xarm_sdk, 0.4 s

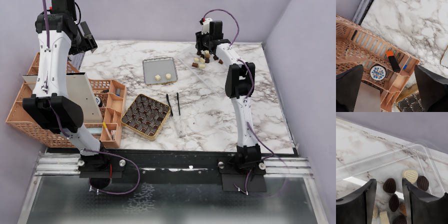R 682 -161 71, 80 32 -50, 37 -93 2, 40. L 373 377 293, 55 33 -77, 52 -86 0, 86. Camera -189 15 839, 48 1 -88, 2 -100 0
right.set_servo_cartesian([682.0, -161.2, 71.0, 178.0, -59.8, 23.8])
right.set_gripper_position(395)
left.set_servo_cartesian([372.6, 376.6, 292.5, -179.7, -39.9, 30.9])
left.set_gripper_position(840)

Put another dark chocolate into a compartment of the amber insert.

right.set_servo_cartesian([678.5, -162.1, 27.1, 180.0, -56.1, 22.1])
right.set_gripper_position(401)
left.set_servo_cartesian([372.6, 376.6, 292.4, -179.8, -39.9, 31.0])
left.set_gripper_position(842)
